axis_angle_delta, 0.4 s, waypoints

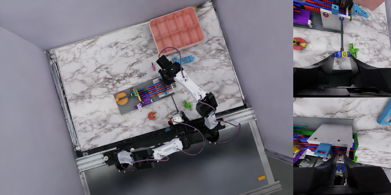R 346 -116 94, -1 14 -99, 9 -99 -14, 22. L 138 -128 97, 88 -8 -47, 8 -95 31, 50. Camera 228 49 1462, 5 -1 -100, -29 -96 0

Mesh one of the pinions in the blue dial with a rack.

right position: 0.2 0.2 -0.3; rotation: 0.61 -0.11 0.78 0.6; gripper: 0.0
left gripper: 0.8
